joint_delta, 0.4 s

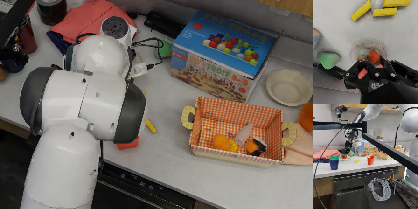R joints 19 43 17 -103 -6 165 -26, 599 436 42, 22 32 -92, -87 49 -4, 41. Camera 66 -216 1060, 42 36 -84, 66 -76 0

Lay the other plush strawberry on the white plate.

R500496500495500497501529
